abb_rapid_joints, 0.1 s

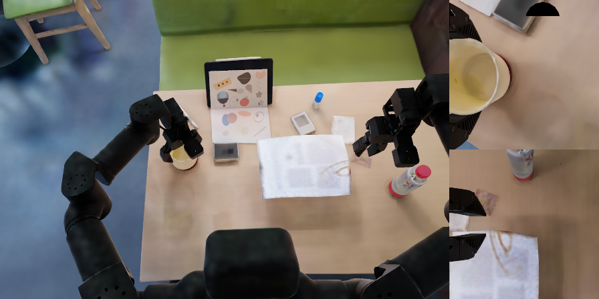R joints -98 -66 99 -68 -1 -85 89, 415 -406 202, -1 0 -100, 1 100 0, 29. L joints -75 34 -83 -68 -17 -23 -82, 502 168 46, 0 0 -100, -50 87 0, 93. Camera 23 31 1175, 40 -1 -92, -5 -100 -1
T_ROB_R: MoveAbsJ [-98.4,-65.8,98.9,-68.5,-0.9,-84.8,89.4], vmax, fine, tool0;
T_ROB_R: g_MoveTo 29.3;
T_ROB_L: MoveAbsJ [-74.6,33.7,-83.2,-68.2,-17.4,-23.2,-82.0], vmax, fine, tool0;
T_ROB_L: g_MoveTo 92.9;

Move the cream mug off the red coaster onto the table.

T_ROB_R: g_MoveTo 29.6;
T_ROB_L: MoveAbsJ [-76.1,35.7,-82.3,-74.0,-15.7,-23.2,-85.4], vmax, fine, tool0;
T_ROB_L: g_MoveTo 81.5;
